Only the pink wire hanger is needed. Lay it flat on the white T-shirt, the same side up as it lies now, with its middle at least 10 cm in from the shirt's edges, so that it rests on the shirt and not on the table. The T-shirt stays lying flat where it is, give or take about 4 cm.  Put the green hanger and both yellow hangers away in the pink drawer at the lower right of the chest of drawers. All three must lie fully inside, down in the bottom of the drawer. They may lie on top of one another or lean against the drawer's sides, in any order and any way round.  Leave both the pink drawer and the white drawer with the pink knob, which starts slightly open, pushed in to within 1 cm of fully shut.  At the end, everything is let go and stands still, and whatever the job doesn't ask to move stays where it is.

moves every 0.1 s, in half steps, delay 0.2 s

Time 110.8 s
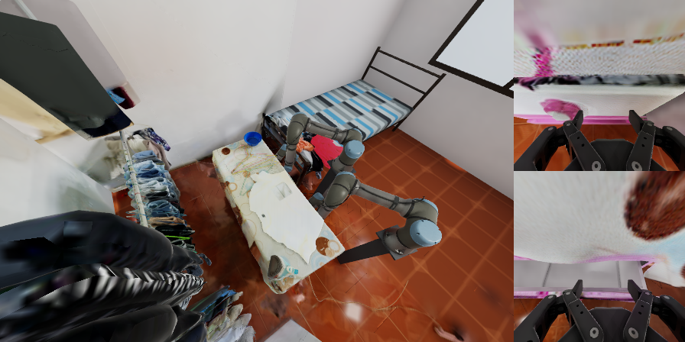C556 R532862498449582473452500588087 L590882382438571466453501588088

R516518505504500493500 L552484518
R526506511505500491500 L546486517
R538496521506500487500 L526490511
R544496527506500487500 L509494508
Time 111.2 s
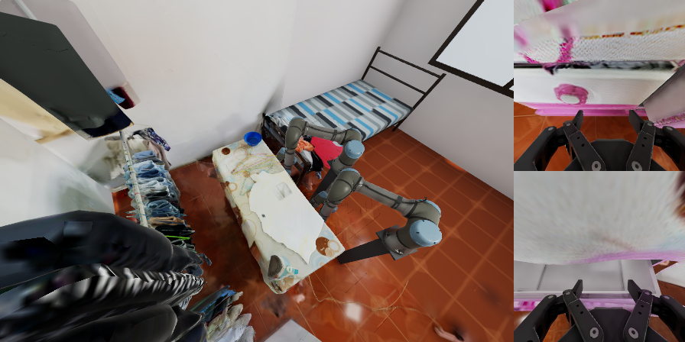C556 R531870496452584474453500588087 L601880385438571466453500588088

R566498538508500484500 L498496503
R584498547512500481500 L498496503
R597500555514500478500 L498496503
R599498556515500476500 L498496503
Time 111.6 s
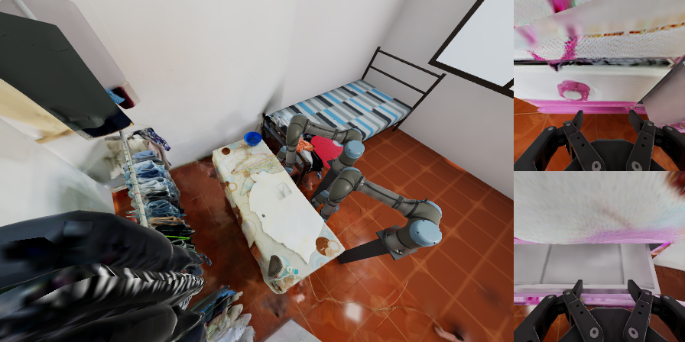C556 R541869502460589478453501588087 L603880386438571467453500588088

R594498553513500475500 L498498503
R591498551514500473500
R571498541510500483500
R554498534506500490500
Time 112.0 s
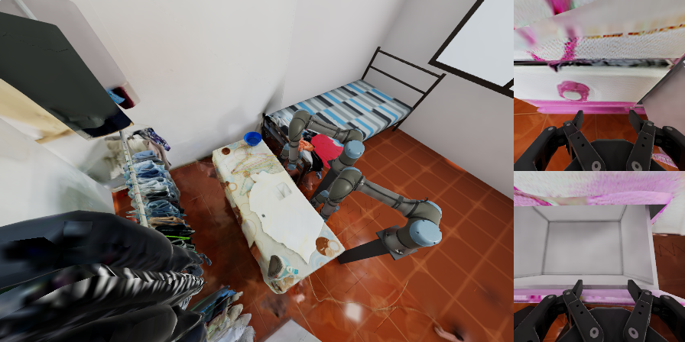C556 R559870511474596486453500588087 L603879386438571467453500588088

R541498525
R541498525502500497500
R541498525
R539498524
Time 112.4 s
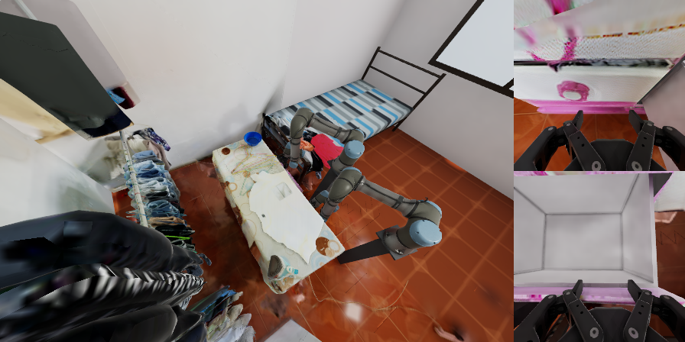C556 R569870517481597489452501588087 L603879386438571467453500588088

R524496517
R512498507
hold
hold
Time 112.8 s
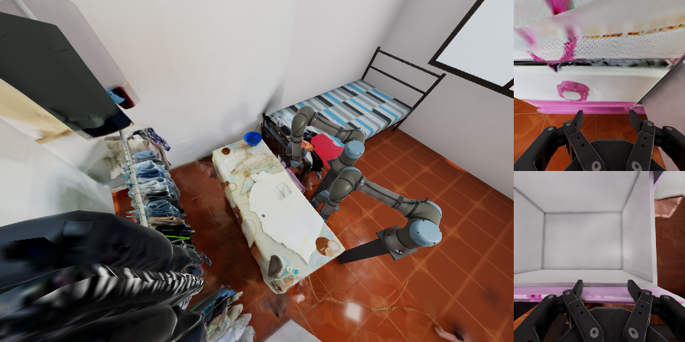C556 R575870520481598490452500588087 L603879386438571467453500588088

hold
R496470500
R491444495
R486410492
R485398491
R482372487502500497491
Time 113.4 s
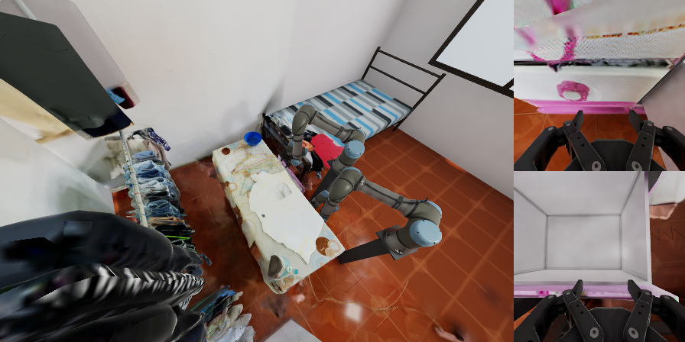C556 R575863520481598490452500588087 L603879386438571467453500588088

R483360482502500497491
R480348478503500495484
R482350480502500497492
R479348480502500497486
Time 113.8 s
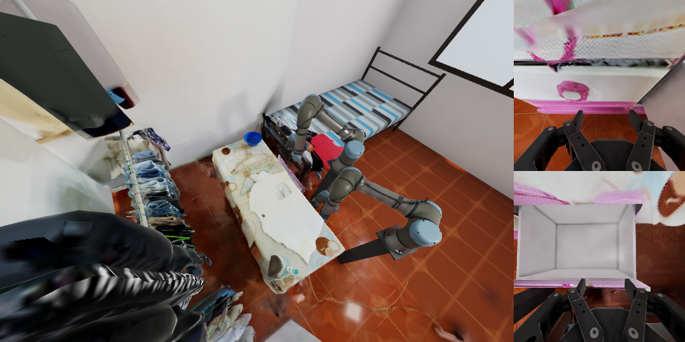C556 R572841517483598491452500588078 L603879386438571467453500588088

R482348480502500497493
R482348480502500497486
R482348480502498497493
R482348480502498497486
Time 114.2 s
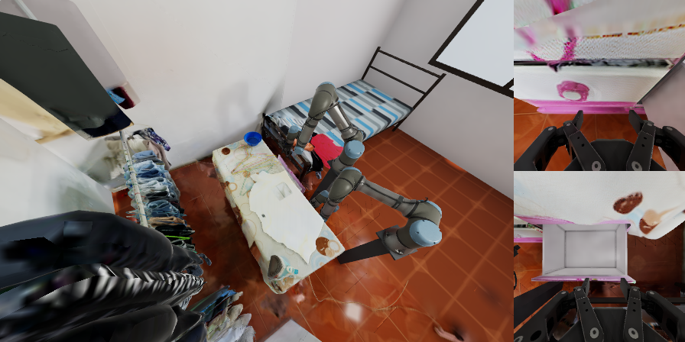C556 R569813513486599492452500588064 L603879386438571467453500588088

R482348480504500498493
R482348480504500498486
R482348480502500497493
R479348477502500497486
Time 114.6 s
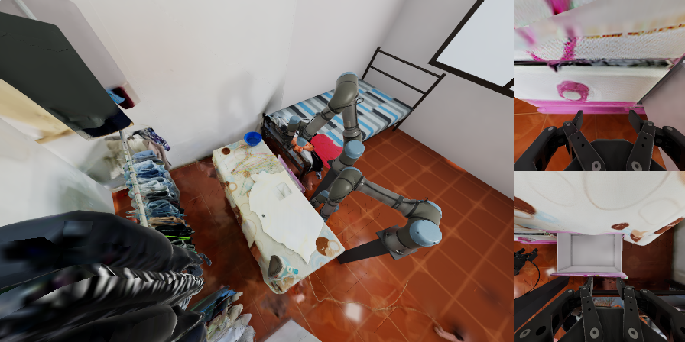C556 R566785509488599493452500588050 L603879386438571467453500588088

R475348475502500497493
R464356464502500497484
R451364453502498497491
R430388431502500497489
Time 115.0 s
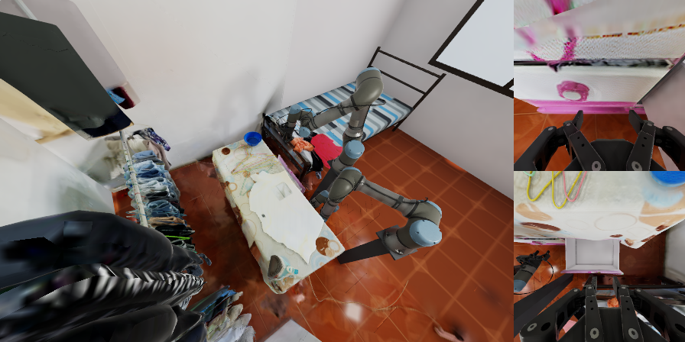C556 R562758505490599494452500588035 L603879386438571467453500588088

R416406420505500496500
R401440406
R394460402503498495500
R390490397501498494500
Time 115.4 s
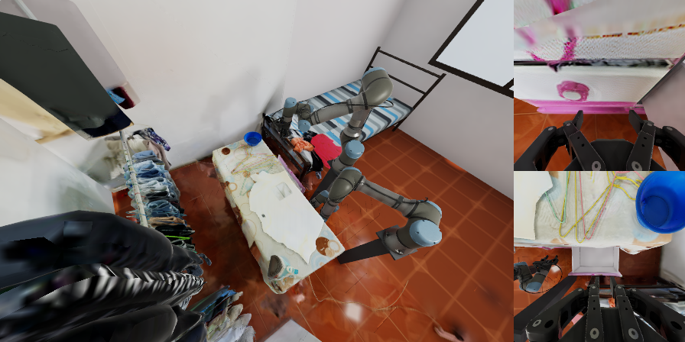C556 R549739492493600496452500588024 L603879386438571467453500588088

R388502396503498495500
R388510396503500495500
R388510396
R388510396503500495500
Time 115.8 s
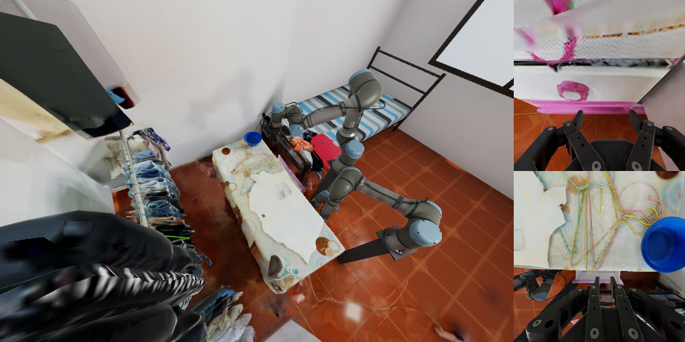C556 R529736474496600498451500587024 L603879386438571467453500588088

R390514397503500495500
R407542414
R427570432
R463582465
